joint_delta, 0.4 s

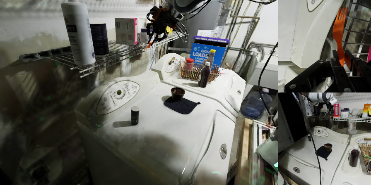R joints -35 10 33 -101 -3 137 73, 716 -44 339, 44 5 -90, 86 26 43, 15. Camera 287 661 505, 49 -69 -53, -80 -59 3

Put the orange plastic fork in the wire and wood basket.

R472466468483500418454485
